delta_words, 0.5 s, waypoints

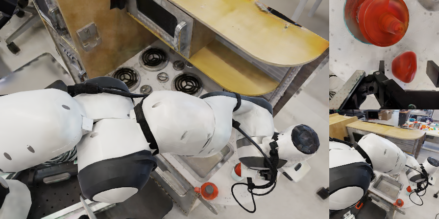R 323 870 290, 1 98 18, 8 -18 98, 64. Camera 897, 0 87 50, 100 0 0

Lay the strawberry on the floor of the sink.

R right 2 down 7 tipnear 1 close 3
